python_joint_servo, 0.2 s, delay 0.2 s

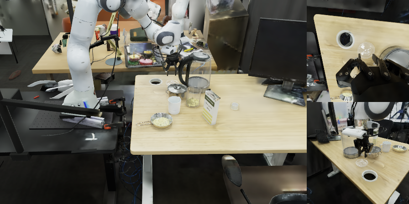R joints 15 19 10 -123 -5 141 113, 514 240 83, -1 1 -100, 100 9 -1, 49. Camera 371 -1252 899, 1 82 -57, 100 -2 0
arm.servo_j([0.253, 0.337, 0.179, -2.149, -0.081, 2.470, 1.965])
arm.gripper.move(0.049)

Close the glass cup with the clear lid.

arm.servo_j([0.258, 0.368, 0.173, -2.135, -0.087, 2.488, 1.967])
arm.gripper.move(0.050)
